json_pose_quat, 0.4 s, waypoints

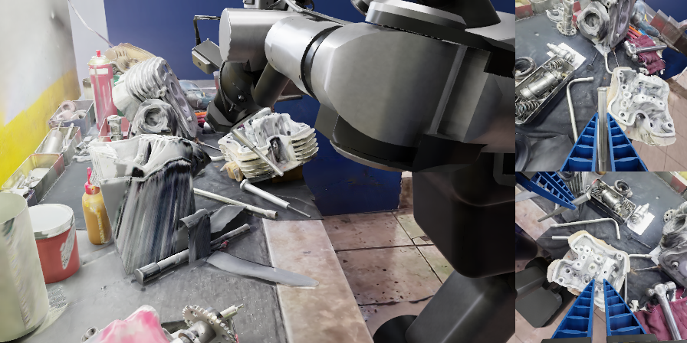R 281 -278 199, 32 31 -90, 69 -72 0, 11. L 364 -120 142, 19 -73 -66, -77 -52 36, 12. Camera 401 735 432, -9 -91 -40, -100 10 0
{"right": {"position": [0.281, -0.278, 0.199], "rotation": [0.086, -0.904, -0.363, -0.209], "gripper": 0.011}, "left": {"position": [0.364, -0.120, 0.142], "rotation": [0.326, 0.834, -0.364, 0.256], "gripper": 0.012}}

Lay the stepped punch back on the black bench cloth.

{"right": {"gripper": 0.010}, "left": {"position": [0.377, -0.134, 0.068], "rotation": [0.203, 0.900, -0.362, 0.132], "gripper": 0.000}}
